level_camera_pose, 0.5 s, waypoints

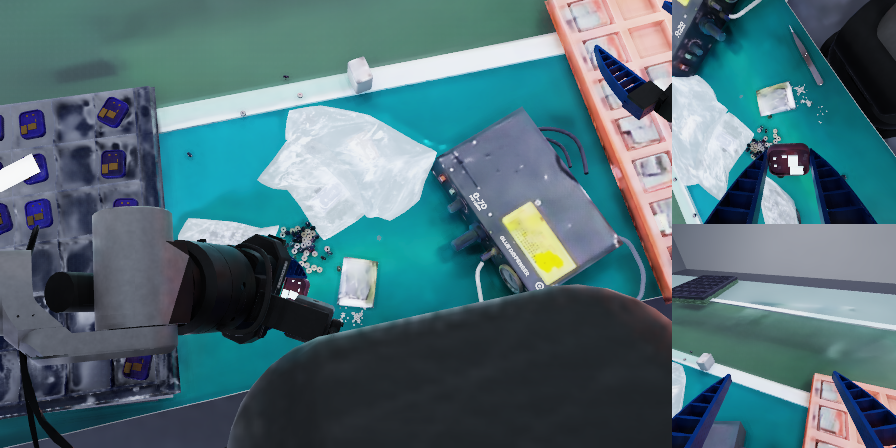R 357 656 388, -54 29 79, 83 2 56, 102. L -55 763 96, 41 91 9, -29 22 -93, 39. Camera 880, 0 97 23, 100 0 0
R589664347446529579583502556102 L486691274541591509471522407039

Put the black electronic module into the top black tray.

L486691274541591509411542482000
